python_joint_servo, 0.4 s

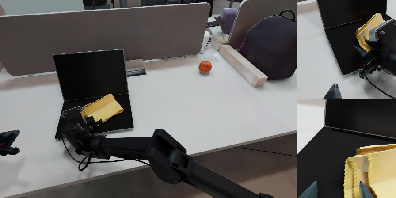R joints 55 163 134 9 41 11, 499 209 39, 94 20 -27, 22 -98 3, 49. L joints 28 73 46 -10 47 29, 362 351 176, 81 -39 -44, -42 -91 2, 0. Camera -31 31 605, 71 -17 -68, -24 -97 0
right.servo_j([0.964, 2.845, 2.344, 0.165, 0.722, 0.185])
right.gripper.move(0.049)
left.servo_j([0.488, 1.270, 0.810, -0.182, 0.816, 0.505])
left.gripper.move(0.000)

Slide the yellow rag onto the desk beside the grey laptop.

right.servo_j([0.916, 2.554, 2.118, -0.037, 0.644, 0.274])
right.gripper.move(0.073)
